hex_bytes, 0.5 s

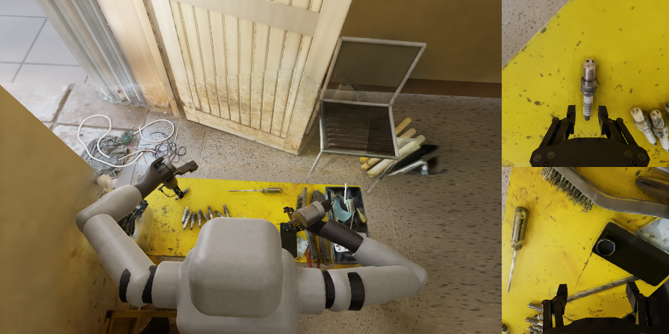R 189 1140 318, -10 98 19, 45 22 -87, 71. L -316 1249 469, 0 100 1, 72 1 -69, 29. Camera 1284, 2 90 44, 100 -2 0

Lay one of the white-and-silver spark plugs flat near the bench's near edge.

80080080080080080001B8007F789D8007FA801FFF
